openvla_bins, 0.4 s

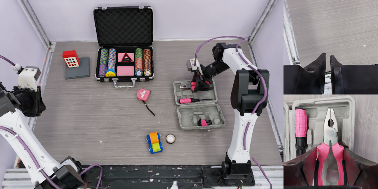R 251 -45 1065, -69 43 59, -9 -85 52, 47. L -354 39 790, 12 -20 97, 99 12 -10, 10. Camera 971, -2 -49 -87

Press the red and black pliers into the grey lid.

128 128 129 126 129 127 165 128 128 128 128 128 128 26
